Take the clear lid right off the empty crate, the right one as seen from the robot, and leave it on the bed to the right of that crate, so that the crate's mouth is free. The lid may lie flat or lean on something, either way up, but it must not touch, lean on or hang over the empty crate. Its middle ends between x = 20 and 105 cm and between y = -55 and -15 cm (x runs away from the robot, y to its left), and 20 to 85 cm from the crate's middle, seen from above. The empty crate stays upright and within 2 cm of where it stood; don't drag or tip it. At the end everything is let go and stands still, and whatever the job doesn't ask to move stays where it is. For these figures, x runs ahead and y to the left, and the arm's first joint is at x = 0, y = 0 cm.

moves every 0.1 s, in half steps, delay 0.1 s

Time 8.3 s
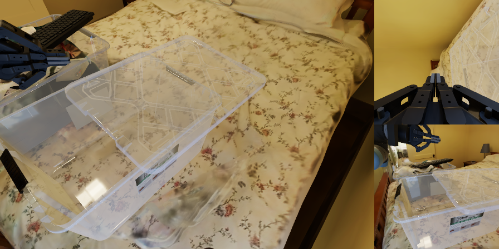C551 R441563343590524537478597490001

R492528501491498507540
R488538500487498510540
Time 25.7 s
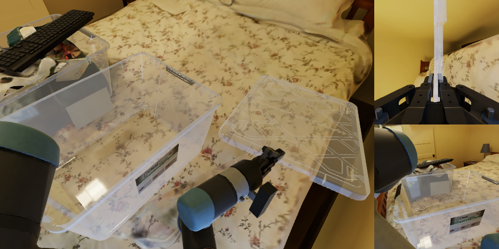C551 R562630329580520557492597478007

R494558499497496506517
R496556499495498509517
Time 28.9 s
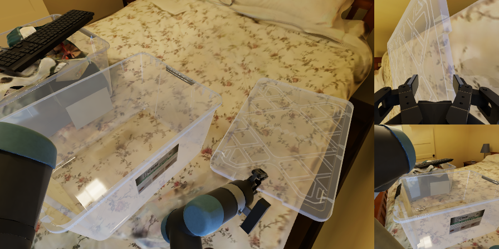C551 R555661322566557549462582456056

R487422488500500502529
R493436495500500502518
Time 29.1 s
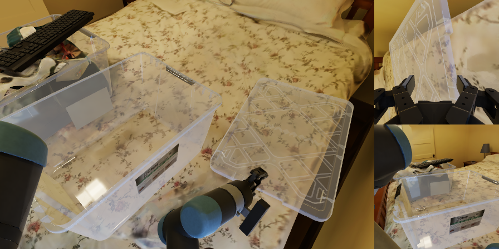C551 R554657321566557549462582456077

R496456497500500502508
R498478500
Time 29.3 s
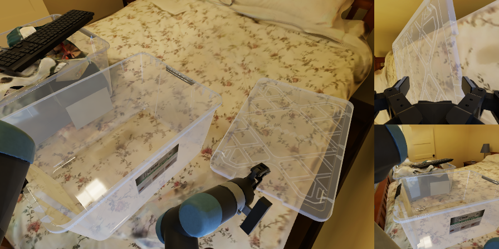C551 R553653321566557549462582456085

R498494500
hold
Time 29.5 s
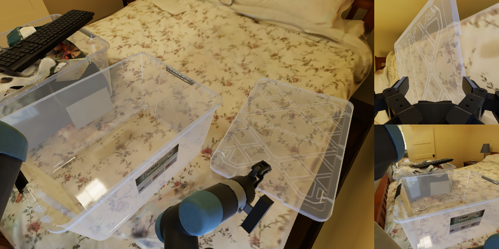C551 R553651321566557549462582456085

R498506500
R498508500
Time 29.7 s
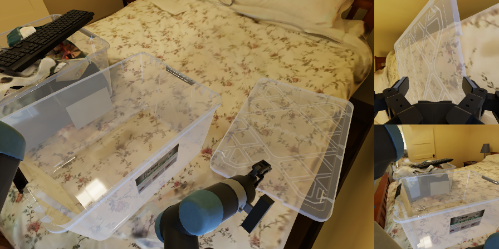C551 R553651321566557549462581456085

R500508500
R500506500
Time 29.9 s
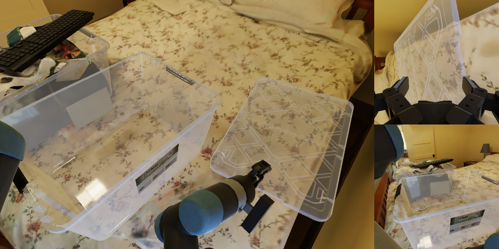C551 R553651321566557549462581456085

R500504500
R500504500
R500506500
R500506500
R500506500
hold
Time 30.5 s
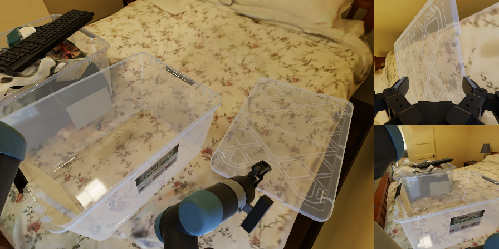C551 R553651321566557549462581456085

hold
hold
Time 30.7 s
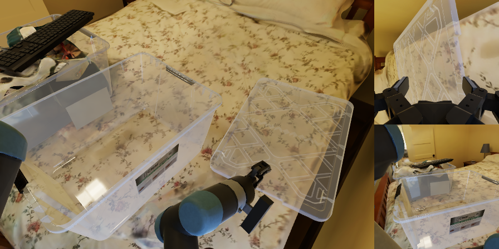C551 R553652321565557549462581456085

hold
hold
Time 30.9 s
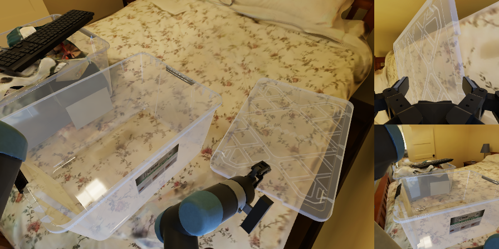C551 R553652320565557549462581456085

hold
hold
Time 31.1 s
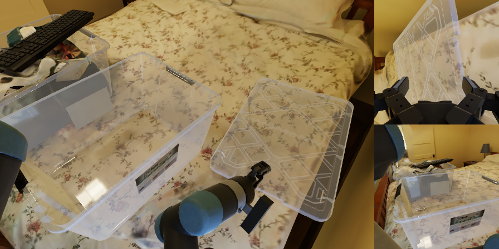C551 R553652321565557549462581456085

hold
hold
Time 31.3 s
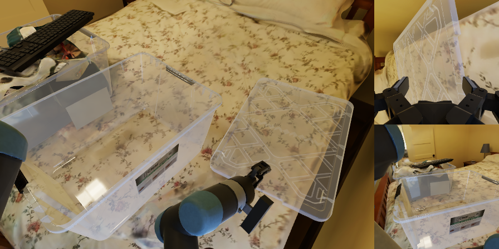C551 R553652321565557549462581456085

hold
hold
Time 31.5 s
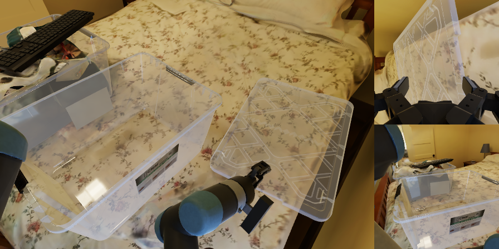C551 R553652321565557549462581456085

hold
hold
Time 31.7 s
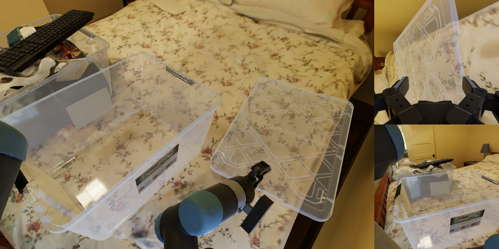C551 R553652321565557549462581456085

hold
hold
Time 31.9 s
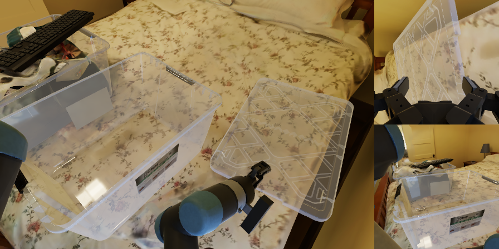C551 R553652320565557549462581456085

done
